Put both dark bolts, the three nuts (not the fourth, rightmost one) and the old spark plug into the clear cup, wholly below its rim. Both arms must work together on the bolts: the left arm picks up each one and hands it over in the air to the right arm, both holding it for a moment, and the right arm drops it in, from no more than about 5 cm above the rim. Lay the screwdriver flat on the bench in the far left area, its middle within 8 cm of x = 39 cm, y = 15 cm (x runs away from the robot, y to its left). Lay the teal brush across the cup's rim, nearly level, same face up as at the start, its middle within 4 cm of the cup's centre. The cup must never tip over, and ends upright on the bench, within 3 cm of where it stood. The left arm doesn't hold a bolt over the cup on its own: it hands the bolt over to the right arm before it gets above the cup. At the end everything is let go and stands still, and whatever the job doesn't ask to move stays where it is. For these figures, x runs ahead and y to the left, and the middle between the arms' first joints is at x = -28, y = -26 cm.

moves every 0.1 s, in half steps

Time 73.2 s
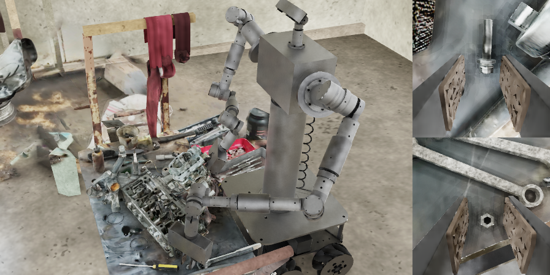C534 R493824651451587502503499600029e527772740 L481824527494599513584512447028e576736507

R497510501 L499522502
R497506501 L499516502
Re485498499 L499510502
Re484498498 L499506502
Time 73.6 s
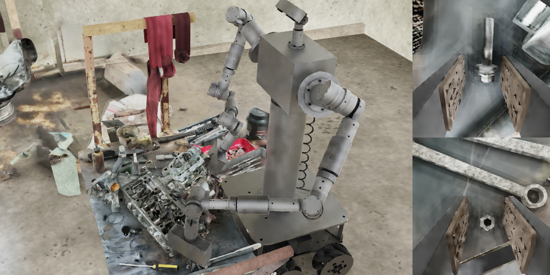C534 R493825651451587502503499600029e526772740 L481827527494599513584512447028e575737508

hold
hold
hold
hold
R500500500500500500472 L500500500500500500472
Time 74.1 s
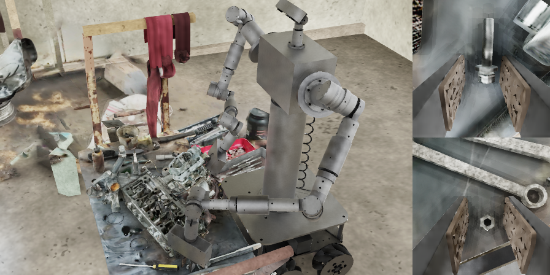C534 R493825651451587502503500600020e525772740 L481827527494599513584512447022e575737508

R500500500500500500472 L500500500500500500472
R500502500500500500491 L500500500500500500484
R500500500500500500491 L500500500500500500485
R502500501500500500491 L500500500500500500485
R504482501 L500470500502500501490
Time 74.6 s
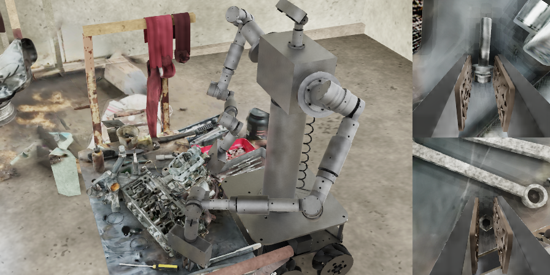C534 R493824651451587502503499600010e525772740 L481826527494599513584512447016e576737508

R503462503 L503442499
R480450521497508503490 L516412510508494501490
R459442539496516505490 L526388522515490501490
R439454548495518507490 L542396542516488502490
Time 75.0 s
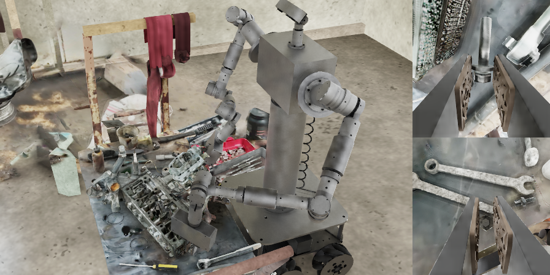C534 R487814657449586504510501599010e522772742 L484806531492598520586517452016e581733503

R427466551493520508490 L558412563518488504490
R422472553495522509490 L559438584518486504490e563520497
R419474554495522507490 L555458602518486502490e555534511
R420476553495522507490 L550466611518486504490
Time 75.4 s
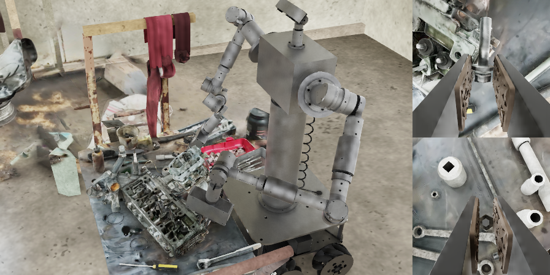C534 R471808668445583509526506596010e517772748 L496793551487594532590525465016e593736502

R420478553495522509490 L549470615517484506490
R420476553495520509490e488500521 L546472616516484508490
R418476552497522509490e488498517 L546474616516486508490
R419478550497522509490 L542470616516486508490
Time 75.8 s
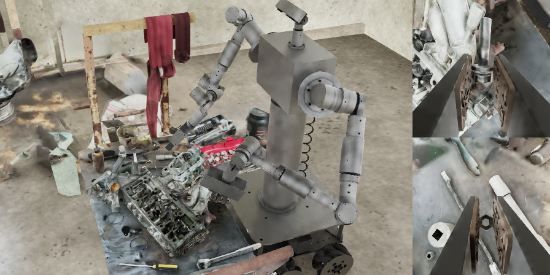C534 R453803680442580516541512590010e513771752 L505786576477588541592534480016e603744507

R419476550497522508490 L543472619514484507490
R418476552497522508490 L533474618514484509490e528554554
R419478550497522509490 L525474621515484512490e521558567
R421478551499522510491 L507476625512484513490
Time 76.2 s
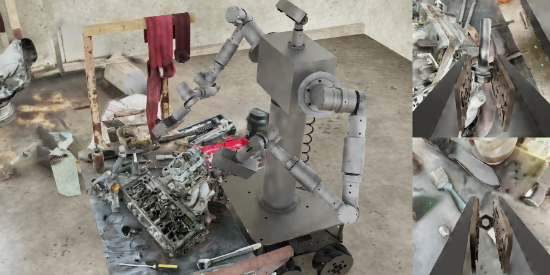C534 R436798691440577524555516582010e507769755 L511780602464581546591542496016e607754519

R420478553499522510490 L491478628512484513490
R418480552499522510490e479490499 L475482625512484515490
R418482552499522508490e478490496 L466486626510486514490
R421492551499522508490 L461494624510486514490
